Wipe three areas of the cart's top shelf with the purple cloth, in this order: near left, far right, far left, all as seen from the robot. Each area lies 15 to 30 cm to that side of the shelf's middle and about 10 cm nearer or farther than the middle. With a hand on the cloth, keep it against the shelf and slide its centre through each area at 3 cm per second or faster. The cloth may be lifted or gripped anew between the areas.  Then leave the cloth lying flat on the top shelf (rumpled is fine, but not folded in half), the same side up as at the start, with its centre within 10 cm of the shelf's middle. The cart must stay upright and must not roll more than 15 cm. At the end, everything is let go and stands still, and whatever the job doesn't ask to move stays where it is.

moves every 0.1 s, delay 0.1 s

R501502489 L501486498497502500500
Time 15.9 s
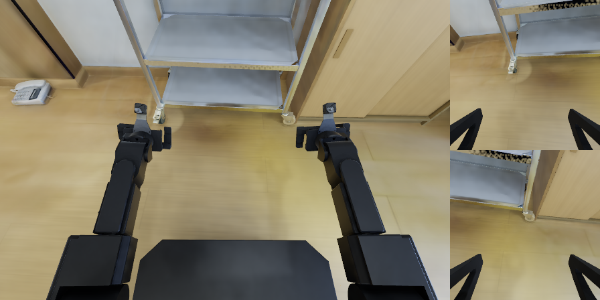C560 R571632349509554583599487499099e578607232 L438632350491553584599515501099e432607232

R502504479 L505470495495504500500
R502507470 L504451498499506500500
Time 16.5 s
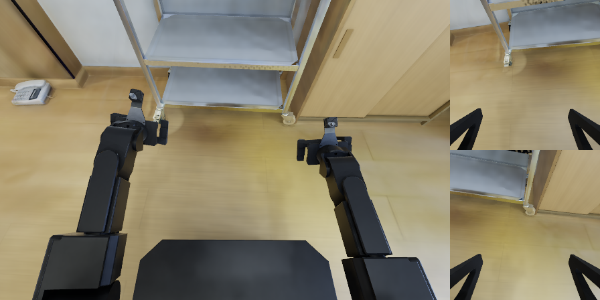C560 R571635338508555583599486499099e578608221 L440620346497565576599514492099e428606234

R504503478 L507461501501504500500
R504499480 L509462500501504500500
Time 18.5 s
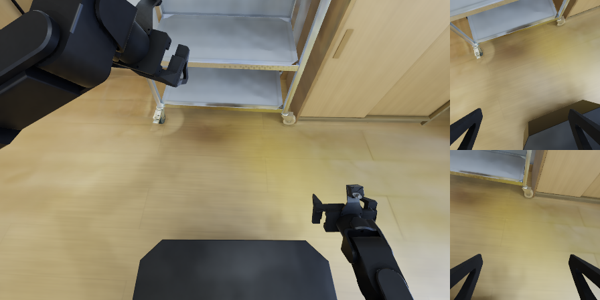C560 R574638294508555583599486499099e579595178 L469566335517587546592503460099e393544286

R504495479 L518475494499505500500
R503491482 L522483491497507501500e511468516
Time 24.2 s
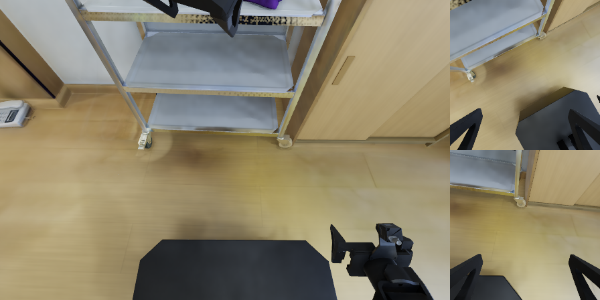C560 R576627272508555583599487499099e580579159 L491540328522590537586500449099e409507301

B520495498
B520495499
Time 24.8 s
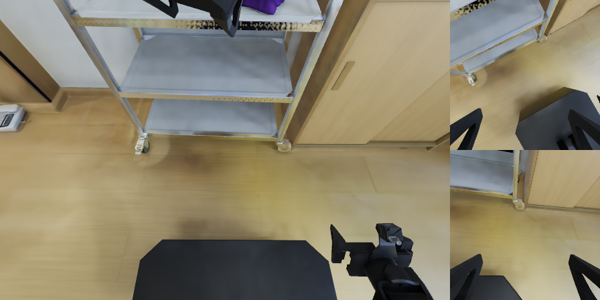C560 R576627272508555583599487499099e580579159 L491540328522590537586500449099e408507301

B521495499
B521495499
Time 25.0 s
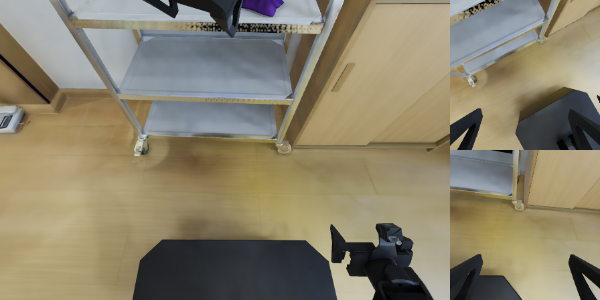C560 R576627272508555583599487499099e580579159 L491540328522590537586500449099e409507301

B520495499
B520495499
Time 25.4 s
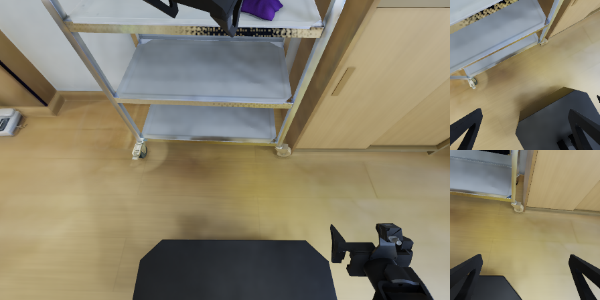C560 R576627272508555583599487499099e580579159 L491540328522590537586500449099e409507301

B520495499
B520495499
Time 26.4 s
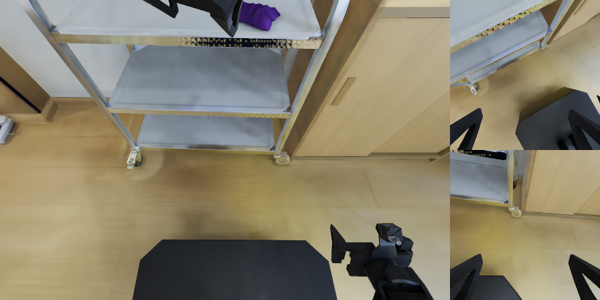C560 R576627272508555583599487499099e580579159 L491540328522590537586500449099e409507301

B520495499
B520495498
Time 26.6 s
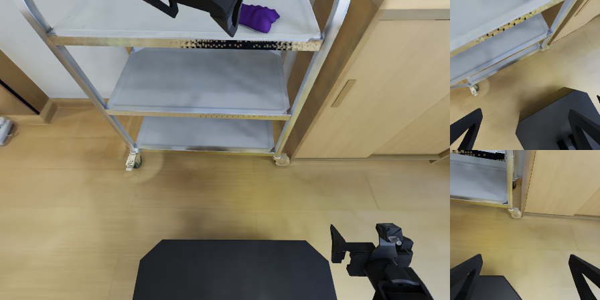C560 R576627272508555583599487499099e580579159 L491540328522590537586500449099e409507301

B521495499
B521495499
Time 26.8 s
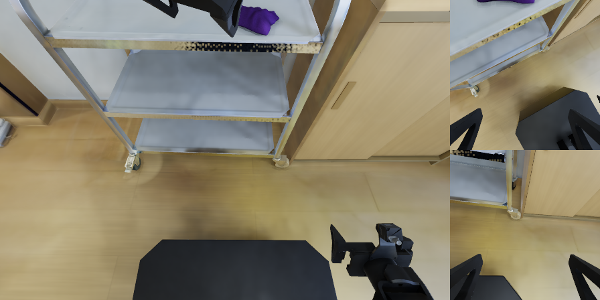C560 R576627272508555583599487499099e580579159 L491540328522590537586500449099e408507301

B521495499
B521495499
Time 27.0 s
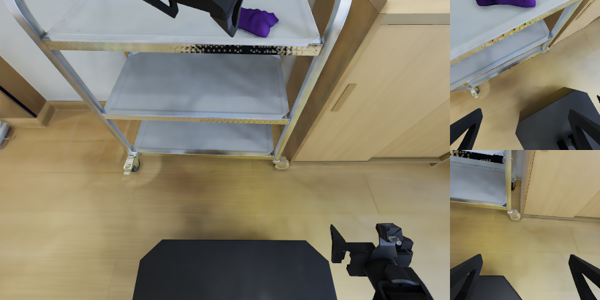C560 R576627272508555583599487499099e580579159 L491540328522590537586500449099e409507301

B520495499
B520495499
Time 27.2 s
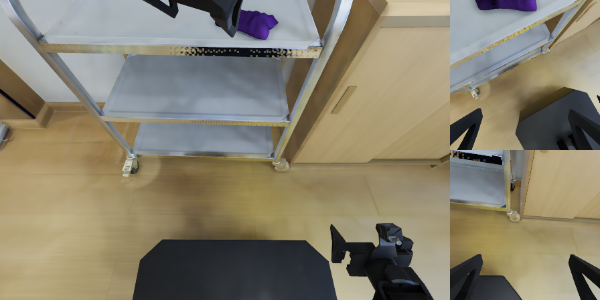C560 R576627272508555583599487499099e580579159 L491540328522590537586500449099e409507301

B520495499
B520495499
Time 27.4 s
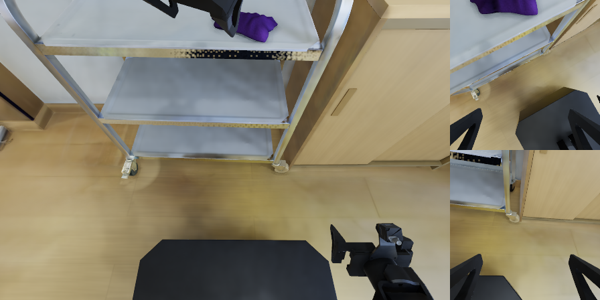C560 R576627272508555583599487499099e580579159 L491540328522590537586500449099e409507301

B520495499
B520495499
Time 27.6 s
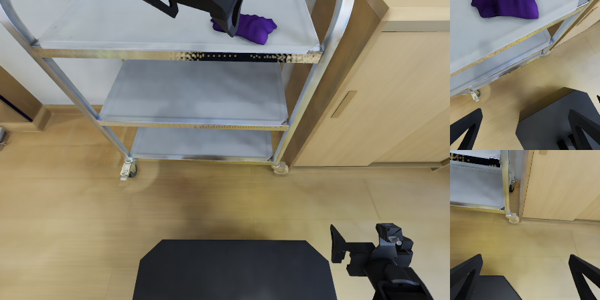C560 R576627272508555583599487499099e580579159 L491540328522590537586500449099e409507301

B520495499
B520495499
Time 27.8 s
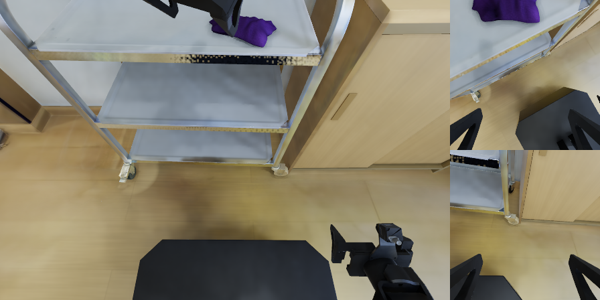C560 R576627272508555583599487499099e580579159 L491540328522590537586500449099e409507301

B521495499
B521495499
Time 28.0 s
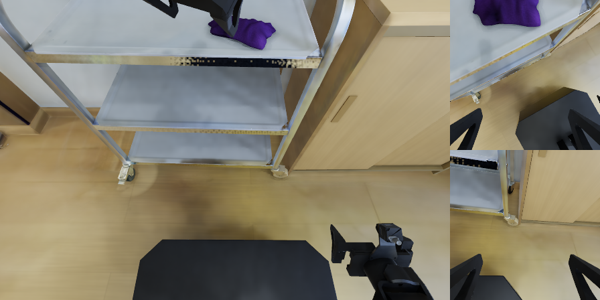C560 R576627272508555583599487499099e580579159 L491540328522590537586500449099e409507301

B521495498
B521495498
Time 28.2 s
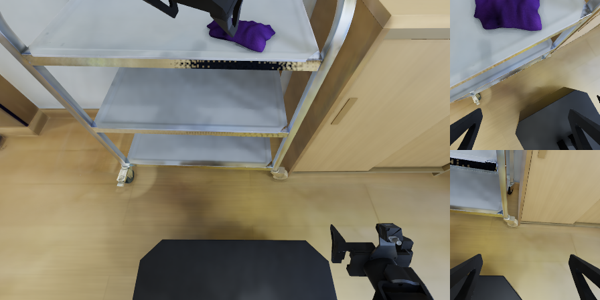C560 R576627272508555583599487499099e580579159 L491540328522590537586500449099e409507301

B520495499
B520495499
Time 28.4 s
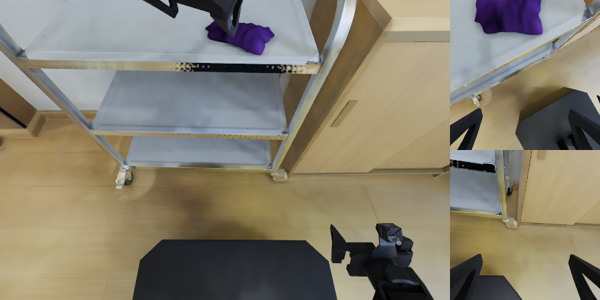C560 R576627272508555583599487499099e580579159 L491540328522590537586500449099e408507301

B520495499
B520495499
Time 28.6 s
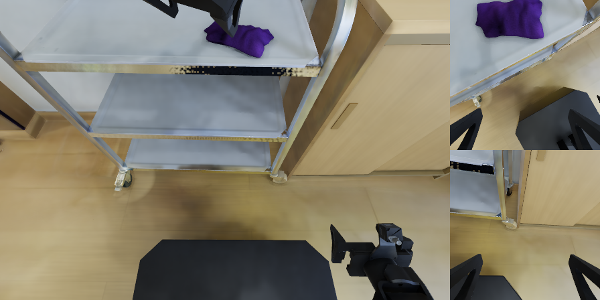C560 R576627272508555583599487499099e580579159 L491540328522590537586500449099e409507301

B520495499
B520495499
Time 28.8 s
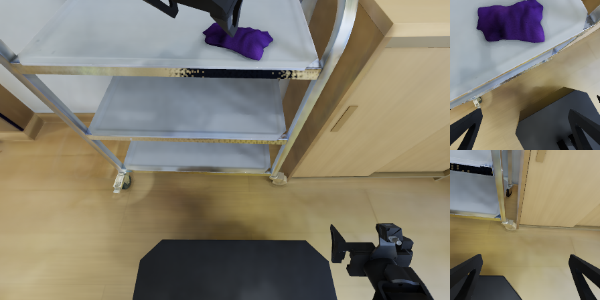C560 R576627272508555583599487499099e580579159 L491540328522590537586500449099e409507301

B520495499
B520495499
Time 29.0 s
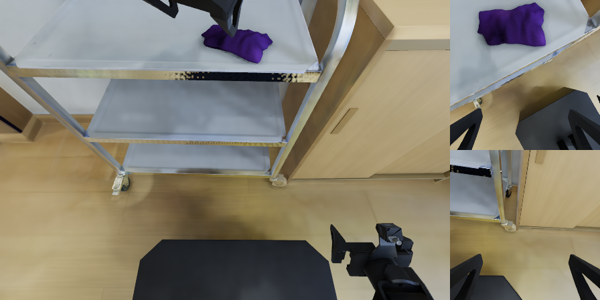C560 R576627272508555583599487499099e580579159 L491540328522590537586500449099e409507301

B521495499
B521495499
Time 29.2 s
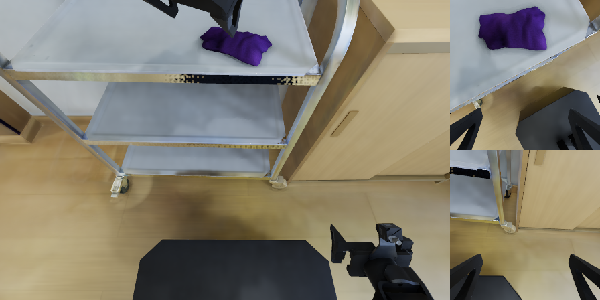C560 R576627272508555583599487499099e580579159 L491540328522590537586500449099e408507301

B521495499
B521495499
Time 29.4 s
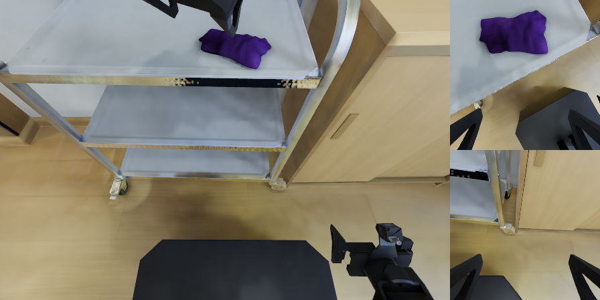C560 R576627272508555583599487499099e580579159 L491540328522590537586500449099e409507301

B520495499
B520495499
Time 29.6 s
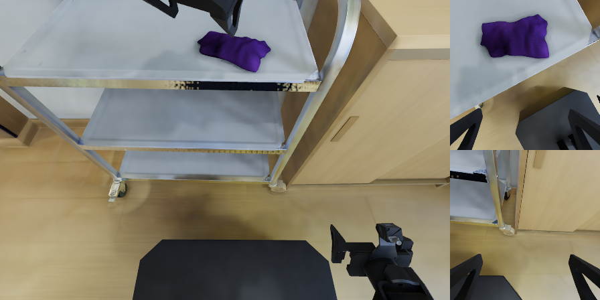C560 R576627272508555583599487499099e580579159 L491540328522590537586500449099e409507301

B520495499
B520495498
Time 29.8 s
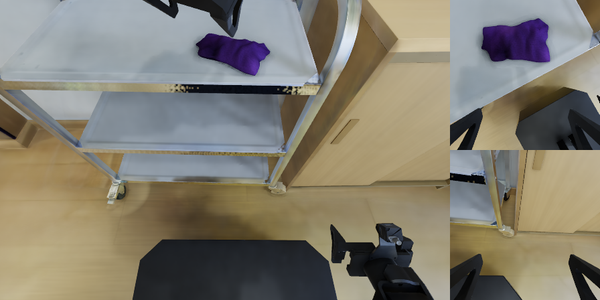C560 R576627272508555583599487499099e580579159 L491540328522590537586500449099e409507301

B520495498
B520495499
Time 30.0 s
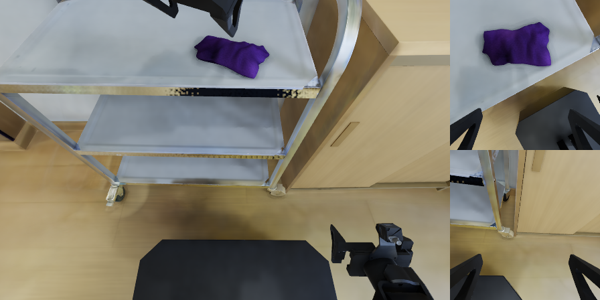C560 R576627272508555583599487499099e580579159 L491540328522590537586500449099e408507301

B520495499
B521495499
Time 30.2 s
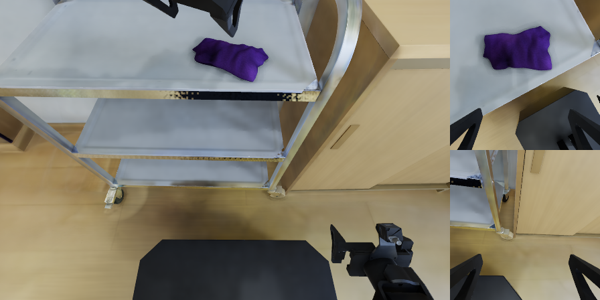C560 R576627272508555583599487499099e580579159 L491540328522590537586500449099e409507301

B521495499
B521495499
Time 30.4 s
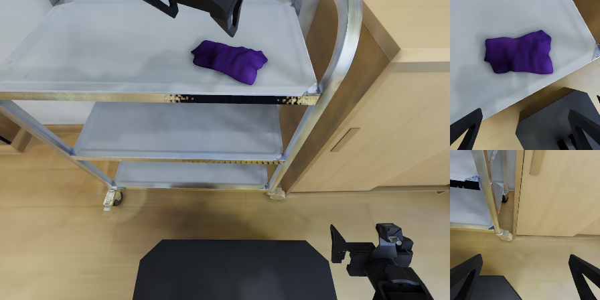C560 R576627272508555583599487499099e580579159 L491540328522590537586500449099e409507301

B521495499
B520495499
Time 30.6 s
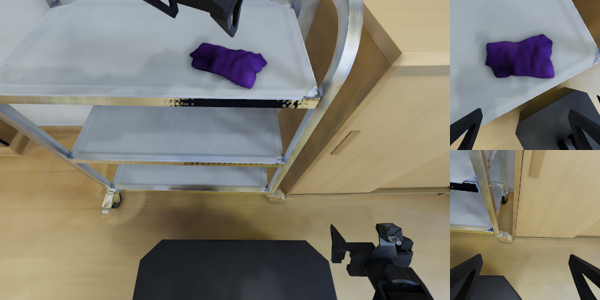C560 R576627272508555583599487499099e580579159 L491540328522590537586500449099e409507301

B520495499
B520495499
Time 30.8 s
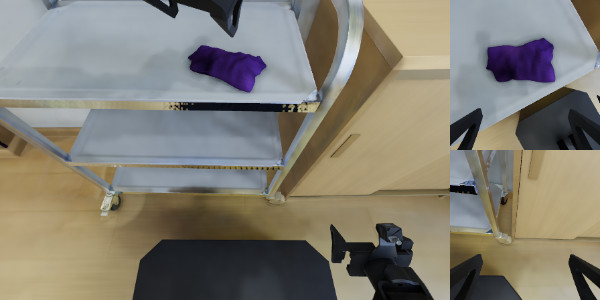C560 R576627272508555583599487499099e580579159 L491540328522590537586500449099e409507301

B520495499
B520495499
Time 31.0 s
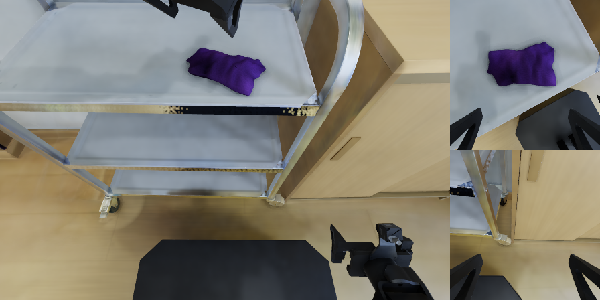C560 R576627272508555583599487499099e580579159 L491540328522590537586500449099e409507301

B520495499
B520495499
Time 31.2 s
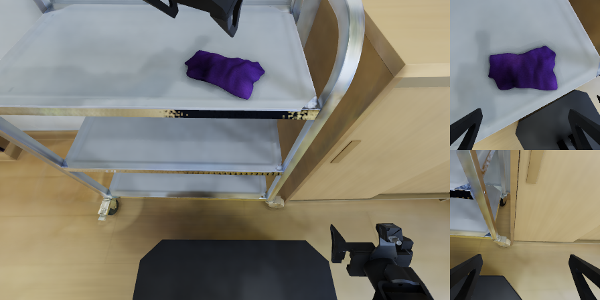C560 R576627272508555583599487499099e580579159 L491540328522590537586500449099e409507301

B521495499
B521495499
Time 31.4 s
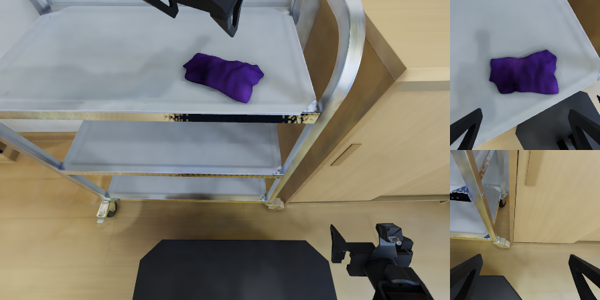C560 R576627272508555583599487499099e580579159 L491540328522590537586500449099e409507301

B521495499
B520495499
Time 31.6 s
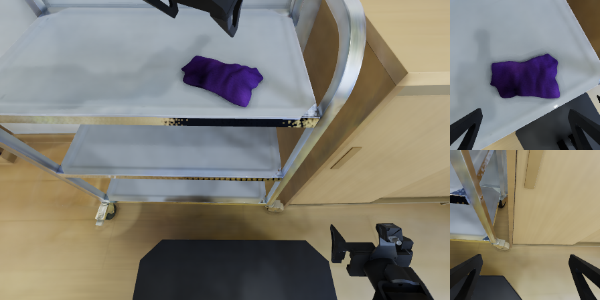C560 R576627272508555583599487499099e580579159 L491540328522590537586500449099e409507301

B520495499
B520495499
